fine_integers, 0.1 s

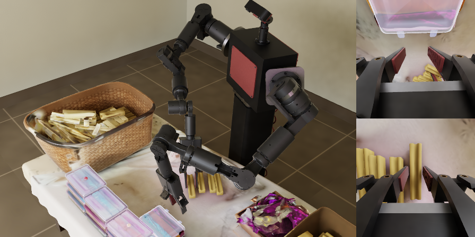R 345 215 26, 9 31 -95, 96 -27 0, 36. L 459 365 73, -24 -9 -97, 36 -93 0, 55. Camera 865 1472 1313, -28 -78 -56, -94 34 0
34540,21525,2564,-23297,-17656,-3879,3555,45881,36511,7312,30174,5571,-3992,5452

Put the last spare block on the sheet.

34533,21505,3692,-23296,-17645,-3879,3687,45883,36509,7296,30178,5563,-3992,5639
